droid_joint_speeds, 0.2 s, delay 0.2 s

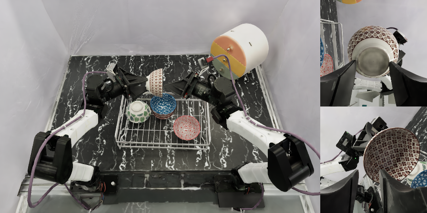R joints 28 75 45 37 -32 56, 293 -13 317, 48 87 11, 59 -23 -77, 36. L joints -13 78 42 33 45 -90, 329 84 281, 54 -84 -2, 2 -1 100, 55. Camera -194 8 960, 52 2 -85, 0 -100 -2

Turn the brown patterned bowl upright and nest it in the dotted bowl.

[0.08, 0.08, 0.05, 0.02, 0.08, -0.02, 0.58, 0.00, 0.00, 0.00, 0.00, 0.00, 0.00, 0.53]
